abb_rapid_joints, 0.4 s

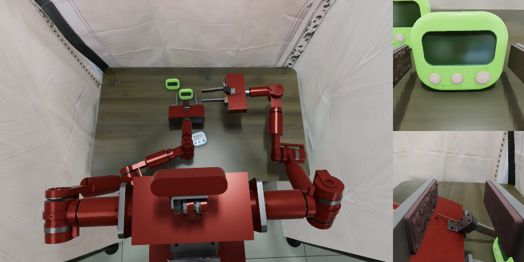R joints 137 -89 -83 -49 80 96 -85, 458 -63 201, 0 100 -10, 100 0 0, 37. L joints -103 -115 158 -54 66 68 -90, 544 21 31, 92 1 -39, 1 -100 0, 81. Camera -16 -18 1202, 30 0 -95, -4 -100 -1
T_ROB_R: MoveAbsJ [137.3,-89.4,-83.0,-48.8,80.3,96.1,-84.6], vmax, fine, tool0;
T_ROB_R: g_MoveTo 37.5;
T_ROB_L: MoveAbsJ [-102.6,-114.5,157.5,-54.5,65.9,67.9,-89.7], vmax, fine, tool0;
T_ROB_L: g_MoveTo 81.5;

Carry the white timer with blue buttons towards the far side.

T_ROB_R: g_MoveTo 37.6;
T_ROB_L: MoveAbsJ [-102.6,-114.3,157.5,-54.8,65.8,67.8,-89.6], vmax, fine, tool0;
T_ROB_L: g_MoveTo 81.9;
